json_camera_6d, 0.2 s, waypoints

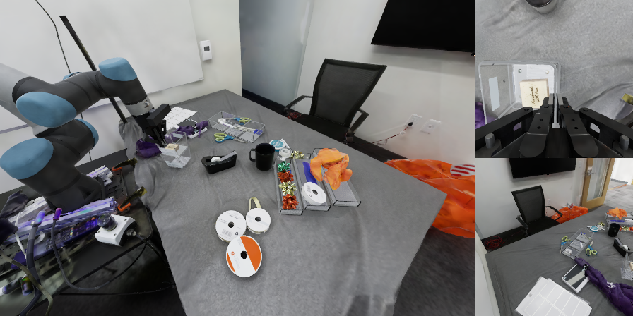R -307 -62 656, 10 66 75, -29 74 -61, 3. Camera 537, -6 -74 -67
{"arm": {"position": [-0.307, -0.062, 0.656], "rotation": [0.953, 0.158, -0.260, -0.289, 0.738, -0.610], "gripper": 0.003}}

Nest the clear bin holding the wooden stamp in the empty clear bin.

{"arm": {"position": [-0.307, -0.051, 0.666], "rotation": [0.953, 0.159, -0.258, -0.288, 0.737, -0.611], "gripper": 0.000}}
